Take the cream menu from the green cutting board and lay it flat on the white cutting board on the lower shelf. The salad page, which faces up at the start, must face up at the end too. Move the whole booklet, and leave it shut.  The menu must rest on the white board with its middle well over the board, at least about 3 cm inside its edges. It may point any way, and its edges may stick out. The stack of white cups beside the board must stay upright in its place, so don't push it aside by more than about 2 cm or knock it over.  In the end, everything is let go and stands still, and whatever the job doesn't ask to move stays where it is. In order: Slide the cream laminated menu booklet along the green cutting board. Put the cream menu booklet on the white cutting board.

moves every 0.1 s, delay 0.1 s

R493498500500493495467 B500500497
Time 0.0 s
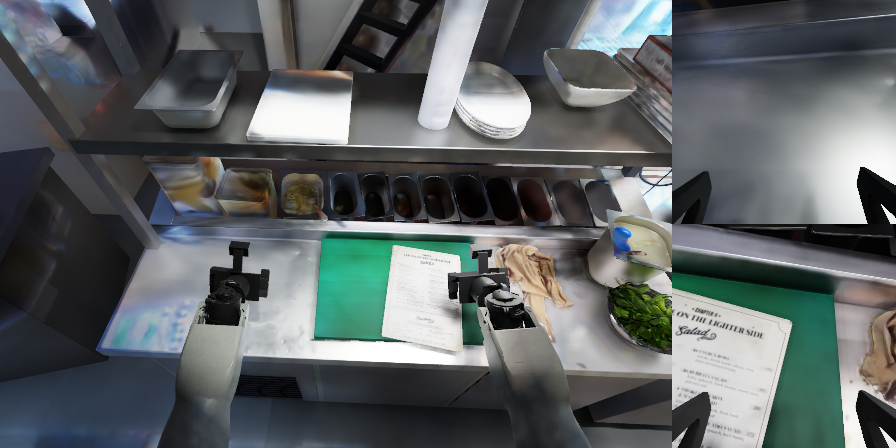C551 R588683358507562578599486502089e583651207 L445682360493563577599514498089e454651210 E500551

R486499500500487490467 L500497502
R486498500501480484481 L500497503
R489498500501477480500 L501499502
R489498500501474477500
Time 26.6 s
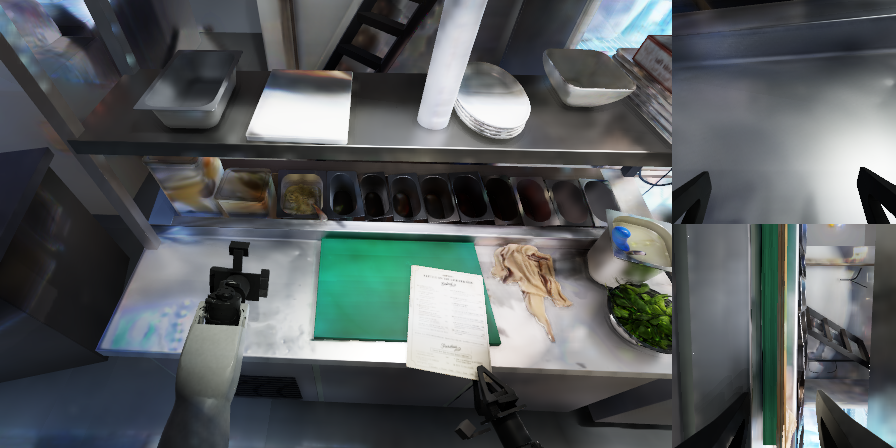C551 R577701306471500596500400500030e624631177 L438686361493563577599514498089e446654211 E500551

R500500500500500500481
hold
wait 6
R500495500
R500489500
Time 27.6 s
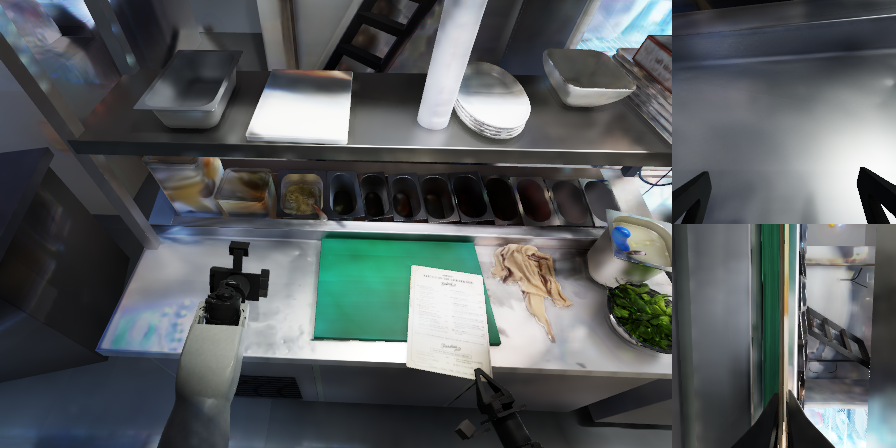C551 R577701306470500596500400500005e625630177 L438686361493563577599514498089e446654211 E500551

R499474499
R500462498
R498445497
R495437496502498501497
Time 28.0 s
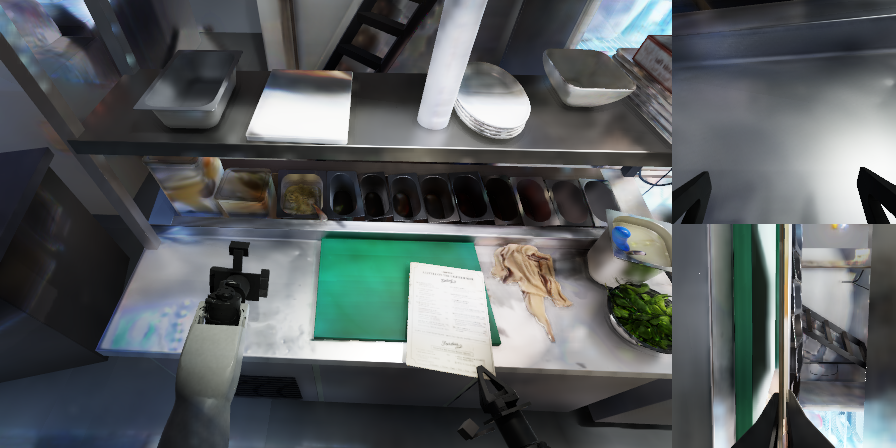C551 R575692305470502595499400502005e630626175 L438686361493563577599514498089e446654211 E500551

R491431494502497501497
R490431493501497500497
R488432492501497500497
R485432492502497501497e527466498
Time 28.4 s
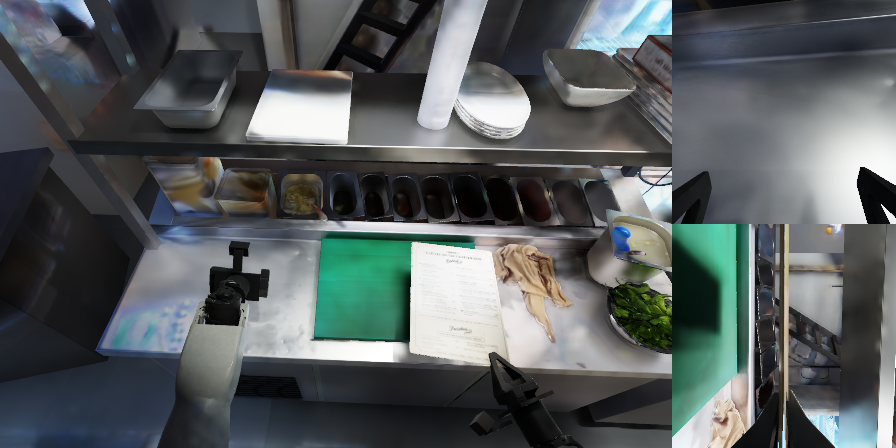C551 R572662303467502594499400502005e642612172 L438686361493563577599514498089e446654211 E500551

R483433492501497501497
R481433493501496501497
R479433494501496500497
R478434495502497500497
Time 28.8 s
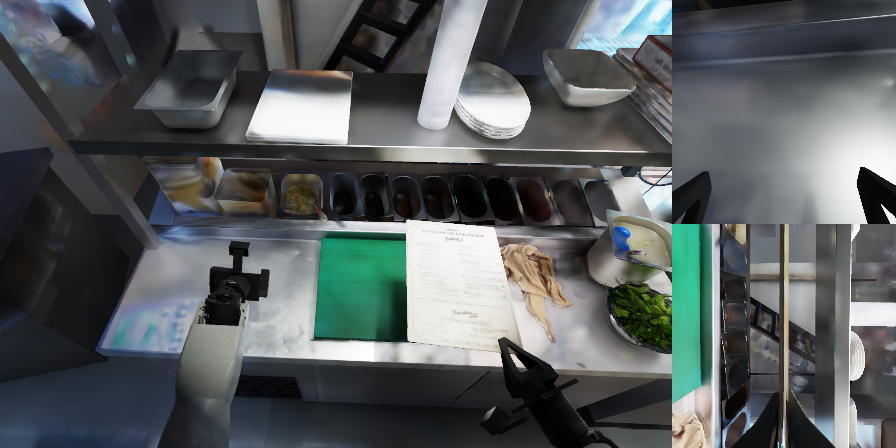C551 R566637301464502593500400503005e652600174 L438686361493563577599514498089e446654211 E500551

R474435497502497501497e521476523
R471435498502496501497e519482528
R468435504502496500497
R465434508503497501497
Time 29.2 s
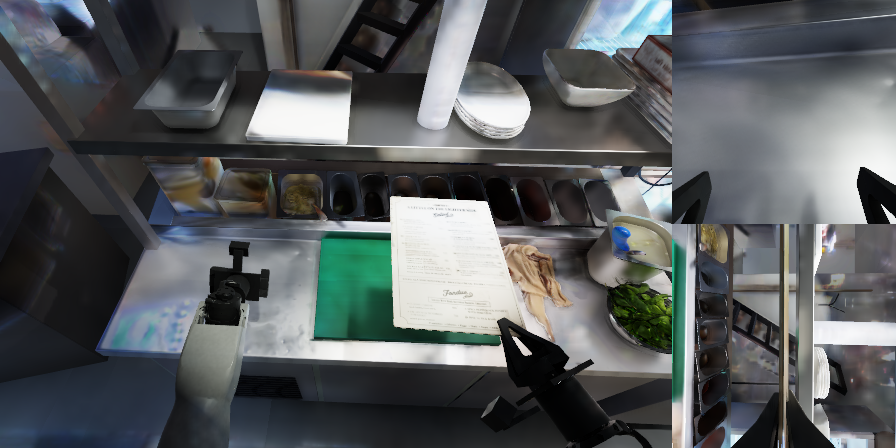C551 R557617300461504592499400504005e657594181 L438686361493563577599514498089e446654211 E500551

R458438514503498501497
R451437520504499501497e471565547
R440440529504500501497e451589562
R426438537504500502497e430606579
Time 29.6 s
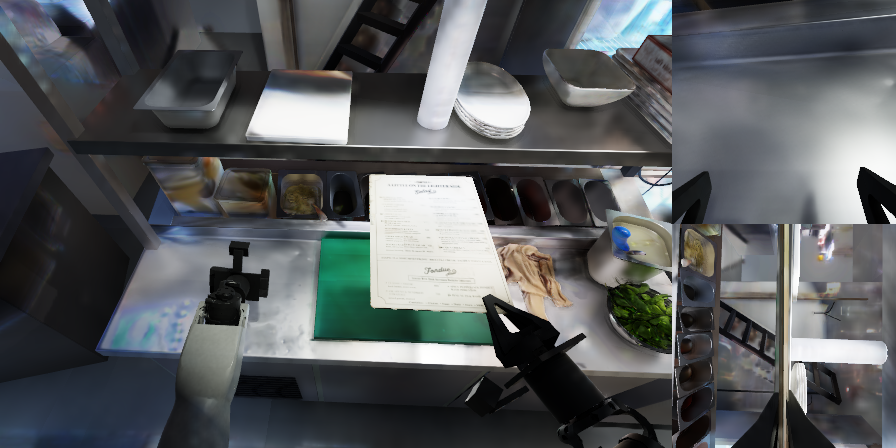C551 R547605303459505591498400504005e655602188 L438686361493563577599514498089e446654211 E500551

R420442541504500502497e418610587
R414446544504499502497e408611594
R417449542505499502497e409602591
R421453540504499502497e412592587
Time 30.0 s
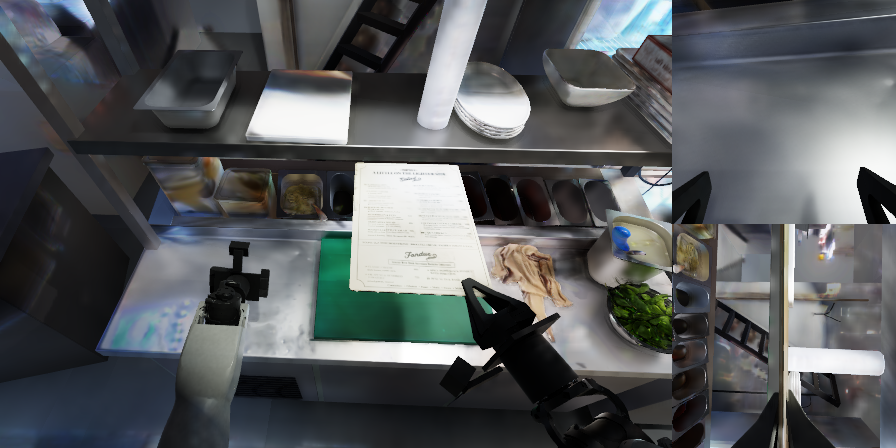C551 R540602307459505591498400505005e648613194 L438686361493563577599514498089e446654211 E500551

R429456534505498502497e422578579
R439459529505498502497e433563570
R449463523505498502497e445549560
R461468517504499502497e458535548
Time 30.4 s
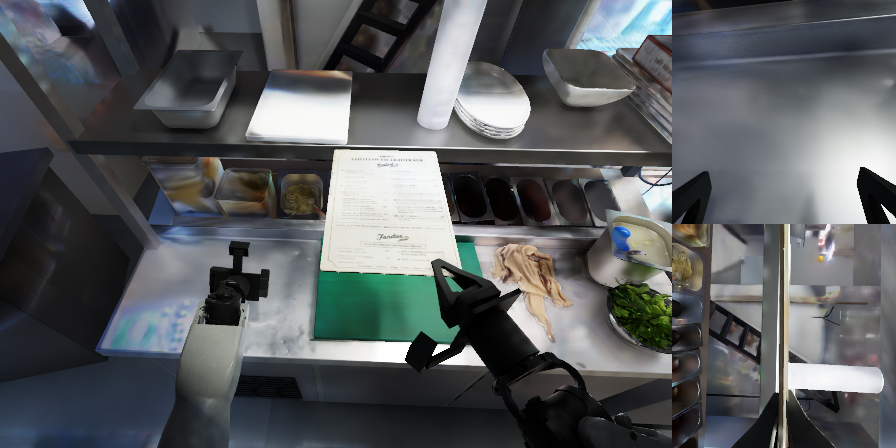C551 R528598314459505591498400504005e636628205 L438686361493563577599514498089e446654211 E500551

R473473512504499502497e470523534
R486479507504500502497e483512520
R497487503504500501497
R501495500
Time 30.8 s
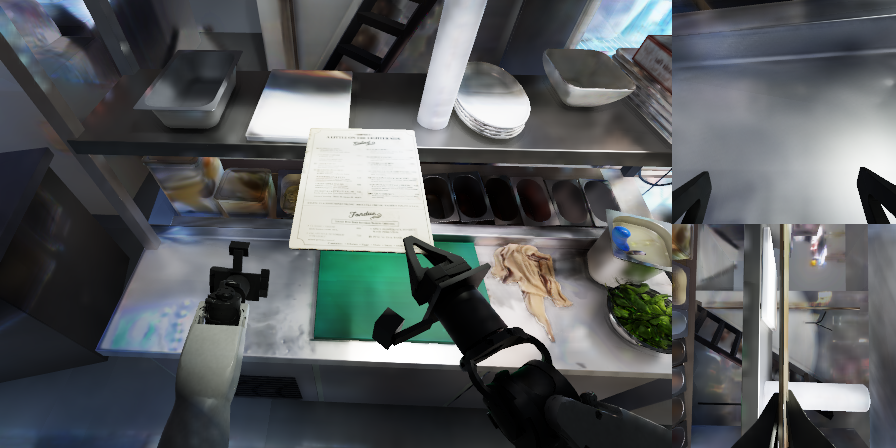C551 R521591317458502591499400502005e627635214 L437686361493563577599514498089e446654211 E500551

R501497500
R501496500
R501496500
R500497500
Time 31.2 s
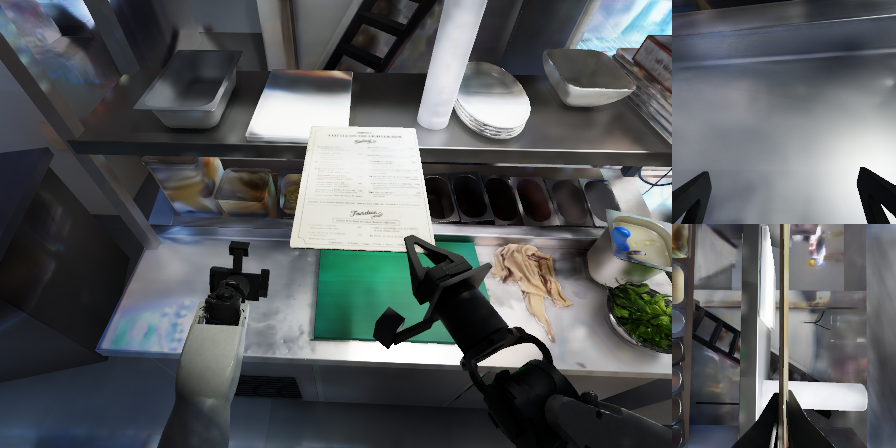C551 R521591317458501591499400501005e628635215 L438686361493563577599514498089e446654211 E500551

R500498500
hold
hold
hold
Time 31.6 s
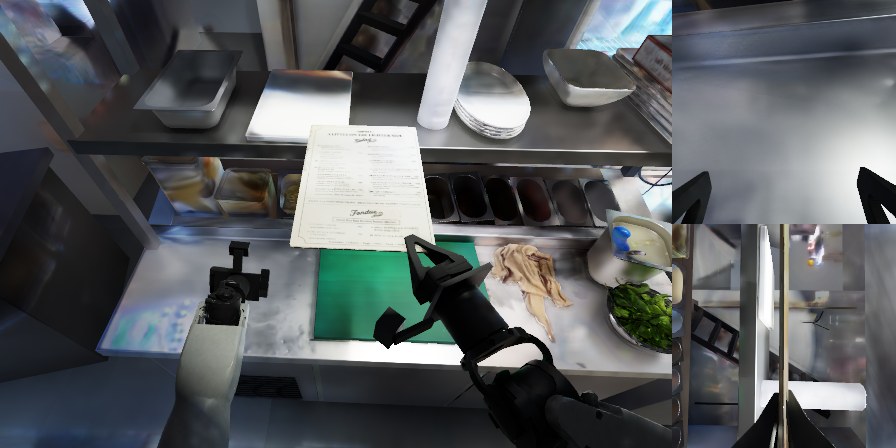C551 R521591317458501591500400501005e627635215 L438686361493563577599514498089e446654211 E500551

hold
R495499506
R489499512
R478498530
R469498544
R465496556e447520550
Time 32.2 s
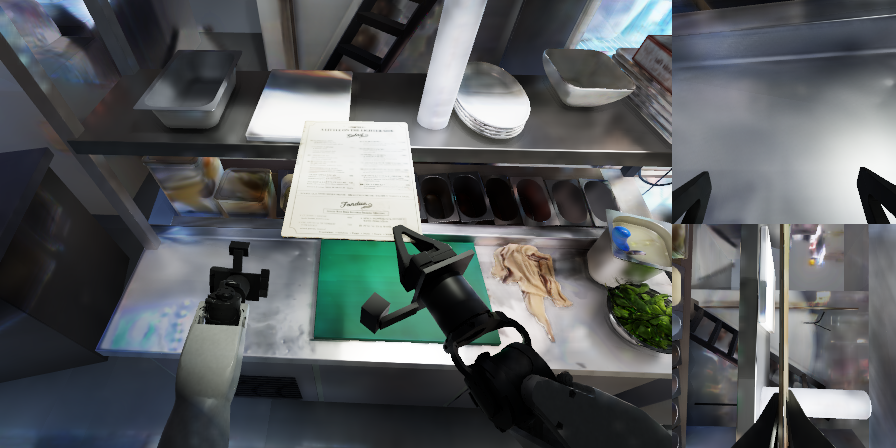C551 R516592324458502591499400501005e621638222 L438686361493563577599514498089e446654211 E500551

R465493560501501501497e447515551
R467495561
R468496562
R474497558
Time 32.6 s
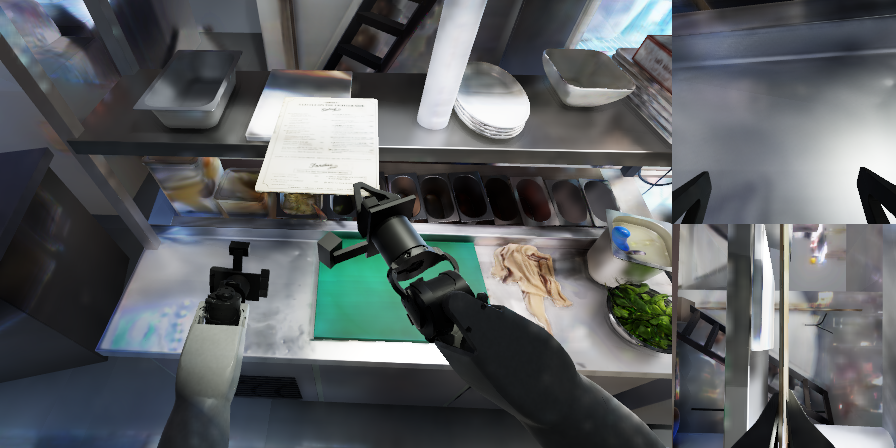C551 R504593347459502591499400501005e603643240 L438686361493563577599514498089e446654211 E500551

R478497554
R483500547
R487502543
R491505535
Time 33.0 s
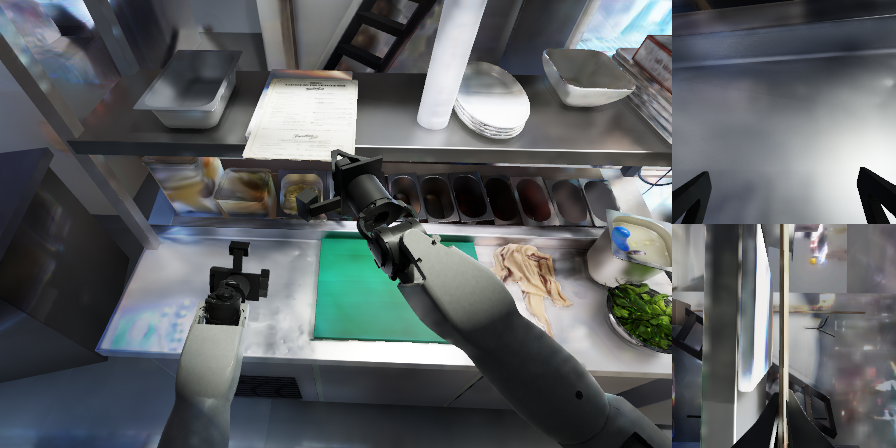C551 R495594369459501591499400500005e591642254 L438686361493563577599514498089e446654211 E500551

R494509530
R496513519
R497515510
R498512504
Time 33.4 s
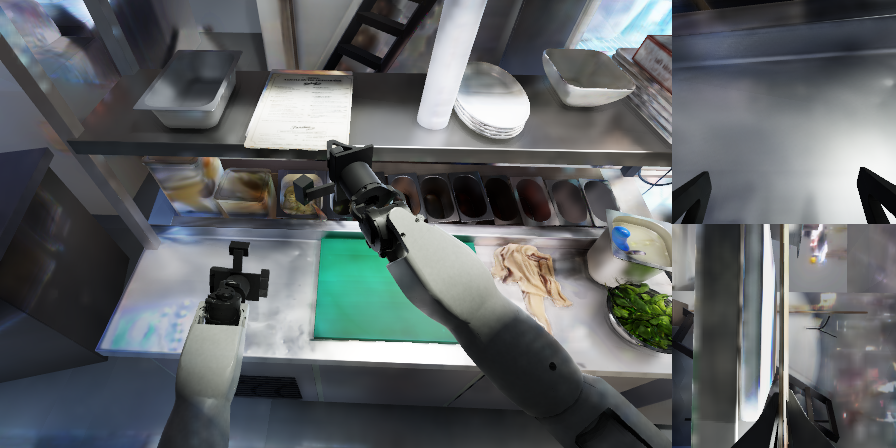C551 R494597377460500591499400500005e587641258 L438686361493563577599514498089e446654211 E500551

R498509501
R498505500
R497502499
R498501500
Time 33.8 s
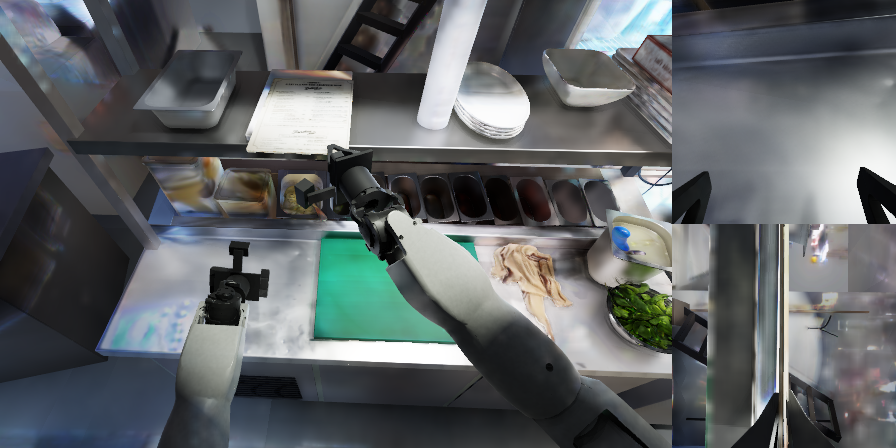C551 R494600378460501592499400500005e587641257 L438686361493563577599514498089e446654211 E500551

R498501500
R498501500
R498501500
R498501499
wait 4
R500500500500500501540
R500500500500500501540
R500502500499500500540
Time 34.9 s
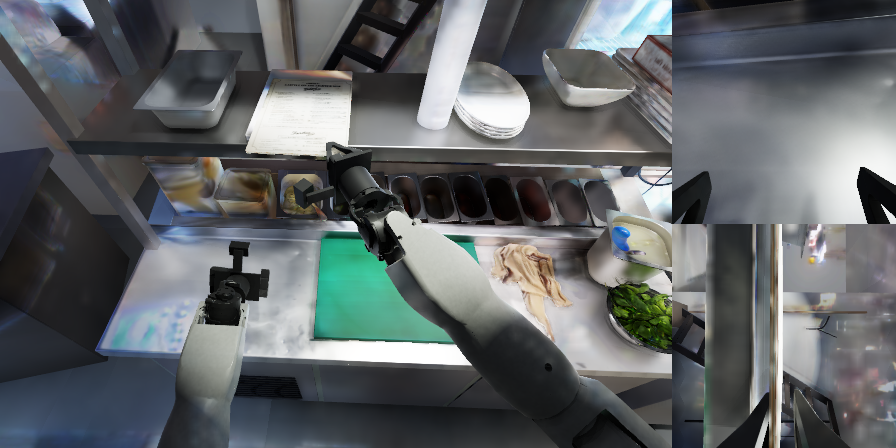C551 R494599378459499591500400499035e586642257 L438686361493563577599514498089e446654211 E500551

R501503501499500499522
R501502501499500500509
hold
hold
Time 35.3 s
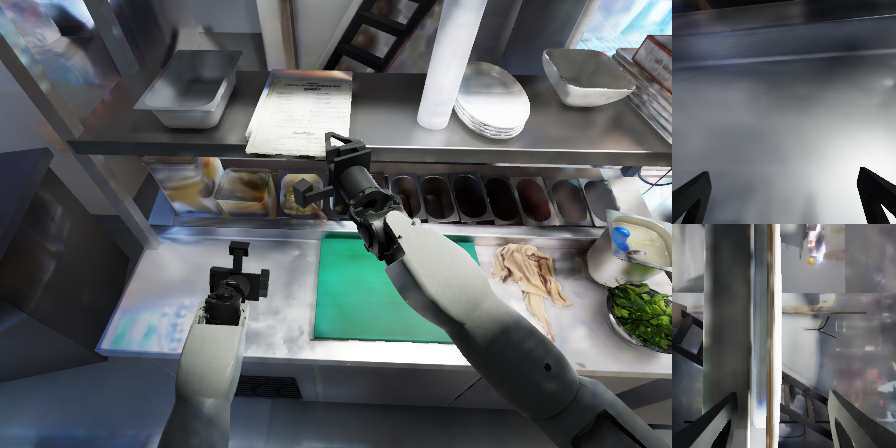C551 R494599378459499591500400499056e586642256 L438686361493563577599514498089e446654211 E500551

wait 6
R502501495
R504502491
R509503478
R514506469
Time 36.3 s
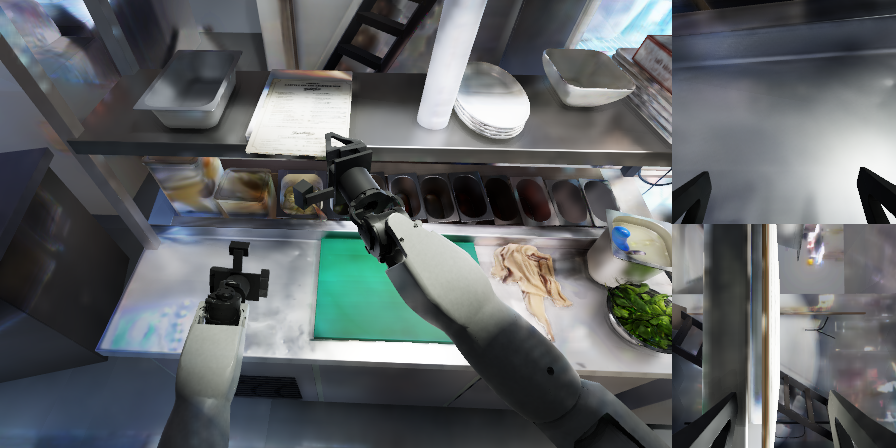C551 R494599374458499591501400499056e589642253 L438686361493563577599514498089e446654211 E500551

R518506463
R519506462
R515503472
R509503482
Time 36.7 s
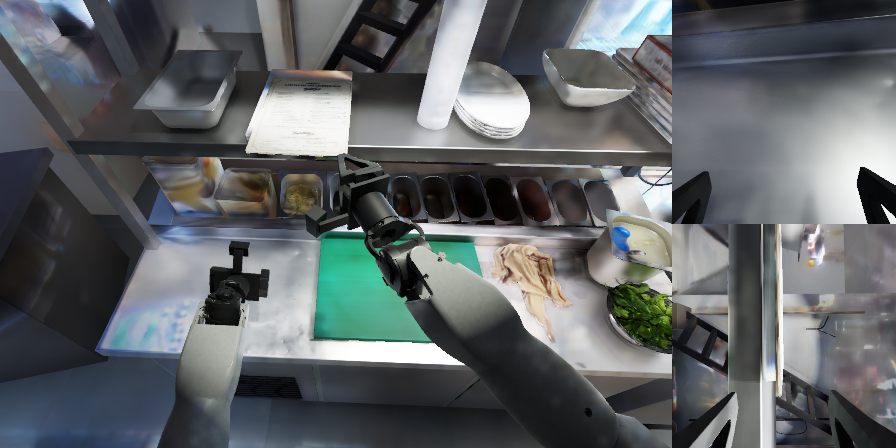C551 R500600360458500591501400500056e596644245 L438686361493563577599514498089e446654211 E500551

R505502493
R502499497
hold
hold
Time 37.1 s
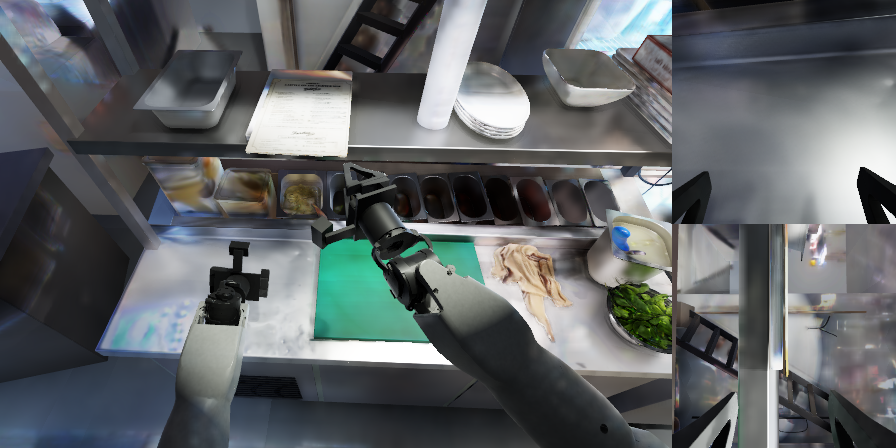C551 R502601358458500591501400501056e598644242 L438686361493563577599514498089e446654211 E500551

hold
hold
hold
hold
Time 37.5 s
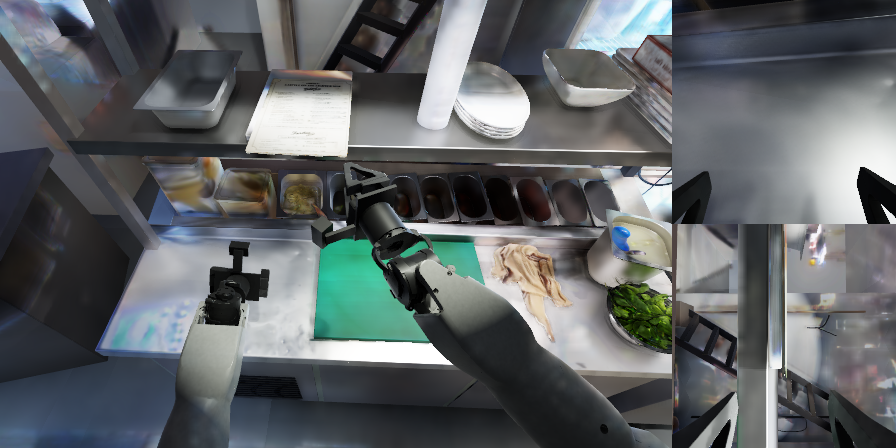C551 R502601358458500591501400500056e598644242 L438686361493563577599514498089e446654211 E500551

hold
hold
hold
hold
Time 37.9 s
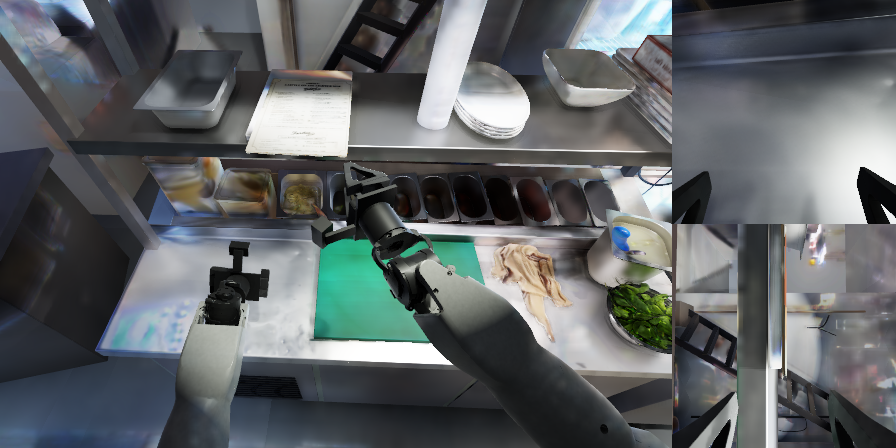C551 R502601358459500591501400500056e598644242 L438686361493563577599514498089e446654211 E500551

hold
hold
hold
hold
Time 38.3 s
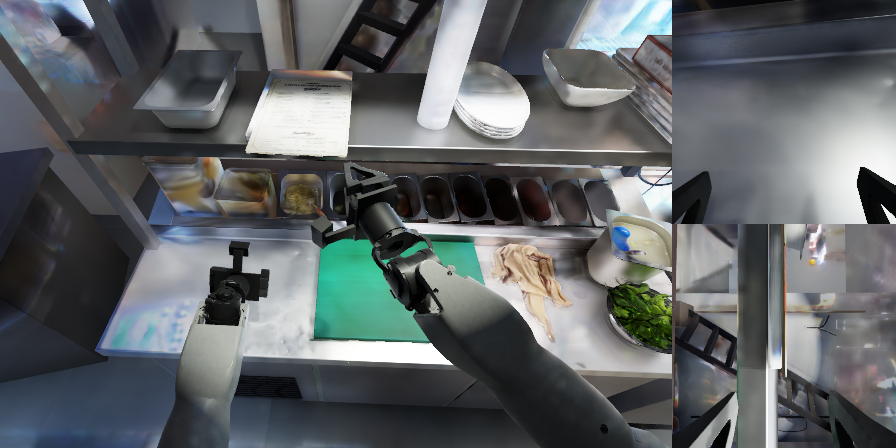C551 R502601358459500591501400500056e598644242 L438686361493563577599514498089e446654211 E500551

done
